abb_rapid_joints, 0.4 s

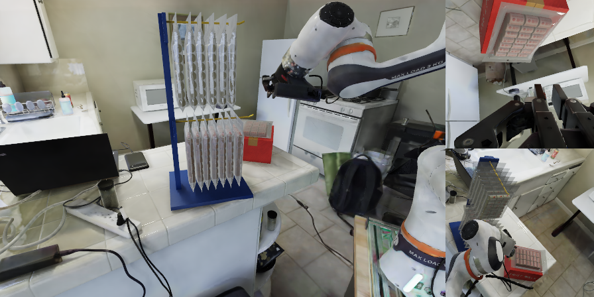R joints 8 -32 -8 -138 -56 132 88, 509 -113 317, 55 -55 -63, 79 59 17, 16. Camera 264 652 466, 46 -78 -42, -86 -51 0
MoveAbsJ [7.8,-32.3,-7.7,-138.4,-56.0,132.3,87.5], vmax, fine, tool0;
g_MoveTo 15.5;

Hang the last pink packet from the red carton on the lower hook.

MoveAbsJ [10.0,-21.3,-16.6,-126.3,-44.1,136.3,76.7], vmax, fine, tool0;
g_MoveTo 16.4;
